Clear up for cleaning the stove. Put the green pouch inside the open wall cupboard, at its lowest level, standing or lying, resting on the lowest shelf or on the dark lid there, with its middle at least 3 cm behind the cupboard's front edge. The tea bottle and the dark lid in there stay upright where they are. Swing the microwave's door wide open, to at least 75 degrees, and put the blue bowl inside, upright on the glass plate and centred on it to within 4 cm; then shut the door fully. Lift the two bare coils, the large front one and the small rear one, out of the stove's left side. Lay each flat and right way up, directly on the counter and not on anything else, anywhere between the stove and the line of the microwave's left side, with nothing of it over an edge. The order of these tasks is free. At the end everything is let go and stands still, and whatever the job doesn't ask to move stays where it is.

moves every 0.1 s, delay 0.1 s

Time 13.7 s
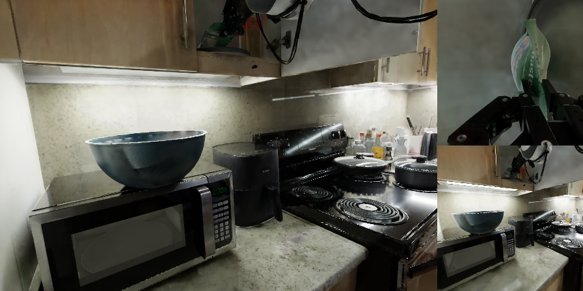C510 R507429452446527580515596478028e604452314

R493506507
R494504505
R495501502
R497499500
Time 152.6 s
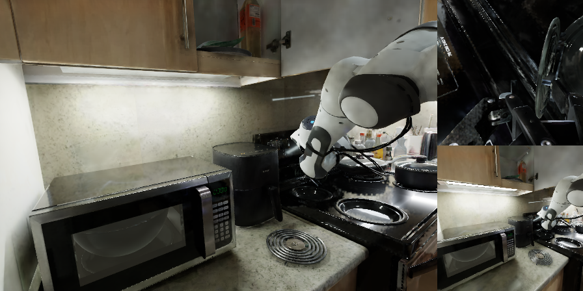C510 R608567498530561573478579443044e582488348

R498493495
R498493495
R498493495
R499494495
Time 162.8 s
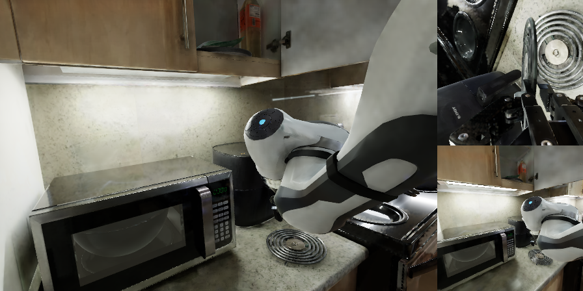C510 R548567394536568564467573441016e569475255

R477505475502506497490
R476506474503506496490
R475507473503506496490
R471509470504506496490
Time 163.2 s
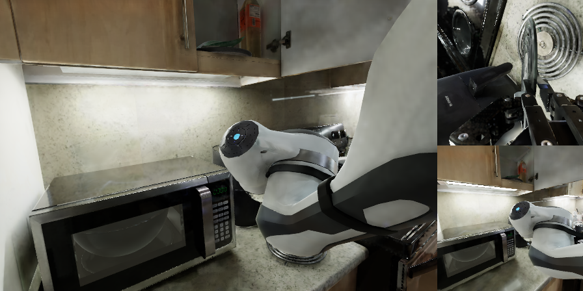C510 R539569387538565566467576444016e568480250

R478507475503505497490
R477511476503505497490
R477516477504505496490
R475520477504506496490
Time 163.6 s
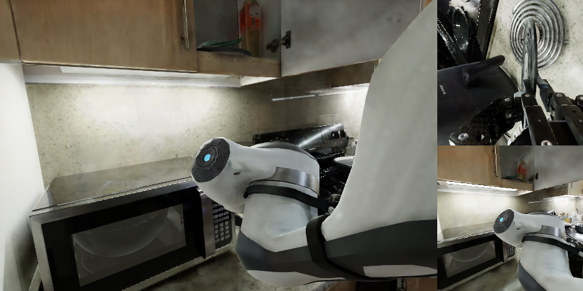C510 R529572381540561568468579448016e566486247

R475527480505506495490
R476533485505505495490
R477537490506505494490
R487528495504505495490
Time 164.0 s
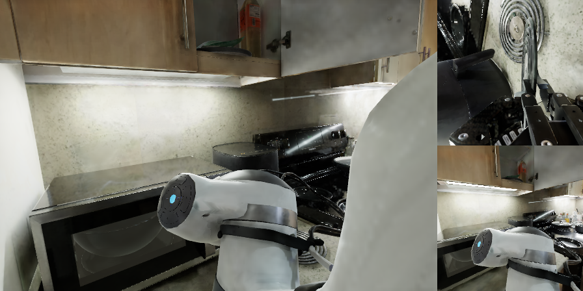C510 R520581375542556571470583452016e562495245

R488529496504505495490
R487531495504506495490
R488531494503506496490
R493527494502505497490
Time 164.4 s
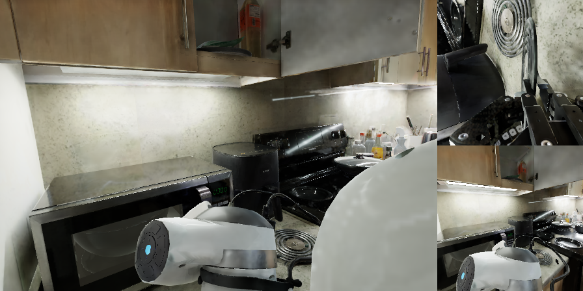C510 R515590374544553573472585456016e558502245

R496523497502504496490
R496519498503504496490
R500500500500500500490
R500500500
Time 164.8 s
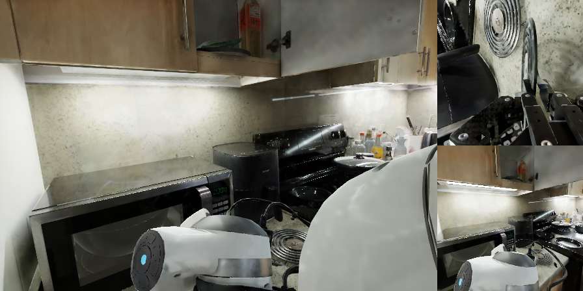C510 R514592373543554573470584455016e557503247

R503500499
R504500499
R504500499
R505502499501503498490
R505505498501504496490
R505506498502504496490
R500500500500500500490
hold
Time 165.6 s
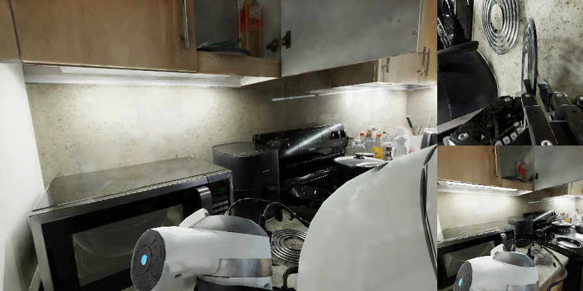C510 R513592373542554573470584455016e557503247

hold
R502499500
R503499500
R503499500
R509496502
R516492504498502499490
R522488506497502499490
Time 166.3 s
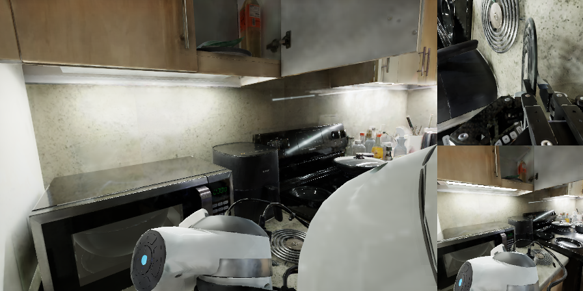C510 R513592374542554573470584455016e557503247

R526485507496502499490
R526485504495501499490
R523487501494501500490
R520489497494500501490
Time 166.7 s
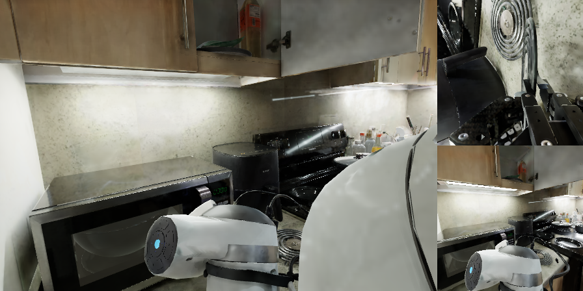C510 R520588378545553572470585456016e557501247

R514492494494499501490
R512494493494499501490
R511494492495499500490
R512494493495499500490
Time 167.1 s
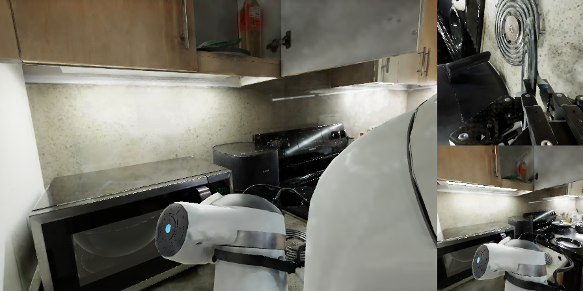C510 R523586379545555570469584455016e558499248

R512493494495499500490
R513493495495499500490
R511494495495499501490
R508496494495499501490
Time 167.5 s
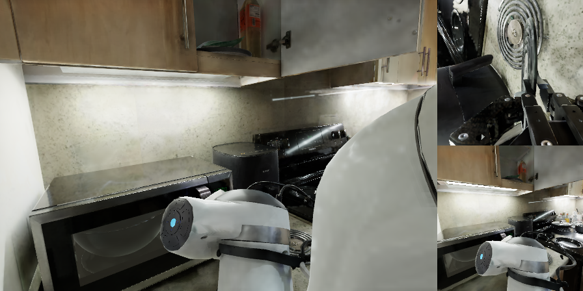C510 R525585379546555570469584455016e559497248

R506497493495499501490
R504498493495499501490
R504498493496498500490
R504498493496498500490
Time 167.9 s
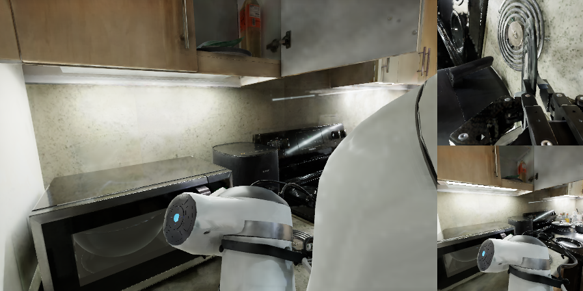C510 R526585379546556569469583454016e559496248

R503498494497499501490
R502499495
R501500497
hold
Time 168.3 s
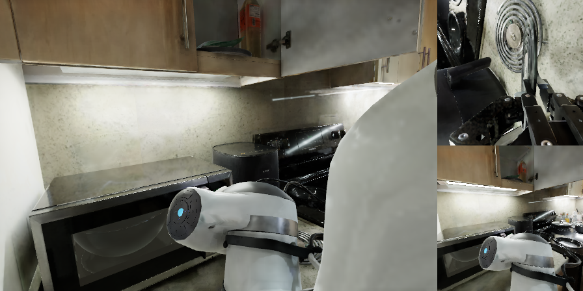C510 R526584378545558568469581451016e561493248

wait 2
R499500502
R499500502
R499500502
R499500502
R499500502
R499500502
R499500502
R499500502
R499500502
hold
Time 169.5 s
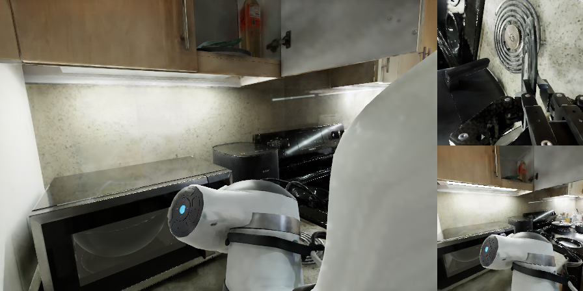C510 R527584377544559568469581451016e561492248

hold
hold
hold
hold
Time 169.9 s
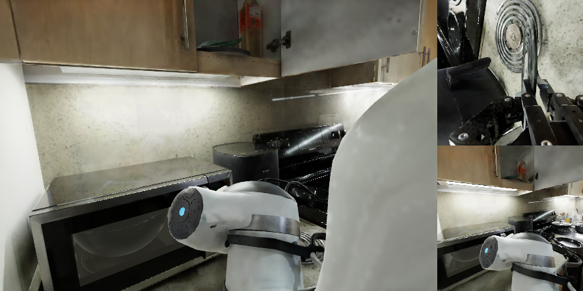C510 R526584378544558569469582451016e561493248

hold
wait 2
Re501486510
Re503475520
Re505464529
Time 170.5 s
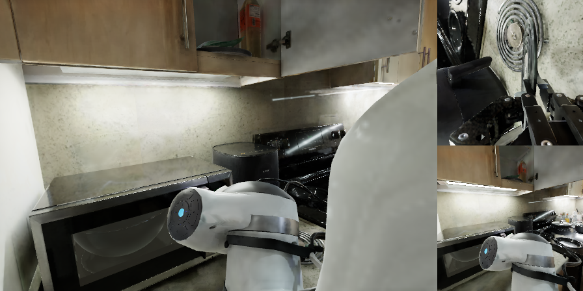C510 R526583379545555570470583453016e561492249

R500503496496501501490e508455537
R499502494495501502490e511450542
R499501493495501502490e514450545
R500500493496501501490e515454545
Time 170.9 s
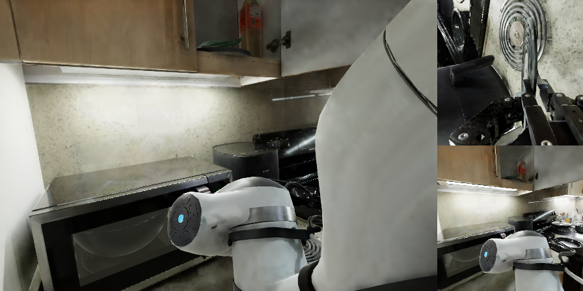C510 R526584379544557570470582452016e562483258

R502499494e515460544
R502500495e514468541
R503501497
R503502499
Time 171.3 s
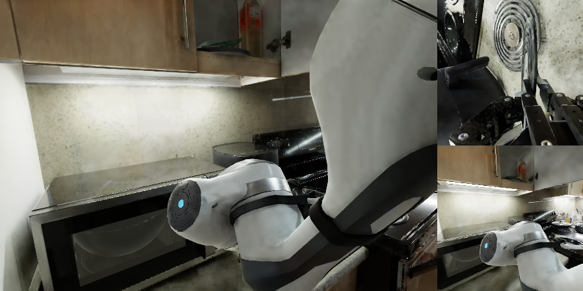C510 R526583378544560566467580449016e566471270

R503503501503499498490
R503503502503499497490
R503503502503499497490
R503503503502500498490
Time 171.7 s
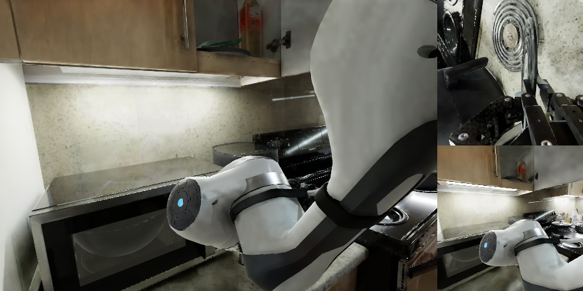C510 R526584377544560567468580449016e567469273

R502502505
R502501504
R500500503
R498500502
